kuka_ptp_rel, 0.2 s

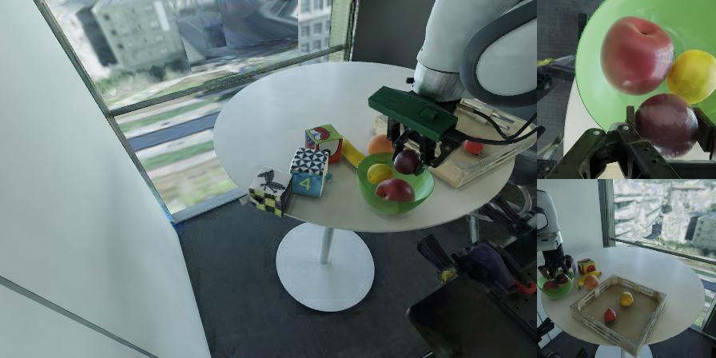R joints -20 2 35 -153 -3 155 104, 403 112 99, 0 0 -100, 100 10 0, 54. Camera 143 533 496, 66 -24 -71, -42 -90 -9

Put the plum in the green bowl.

PTP_REL {A1 -0.10, A2 -0.05, A3 0.12, A4 0.02, A5 0.04, A6 -0.08, A7 -0.08}
GRIP(18.8)
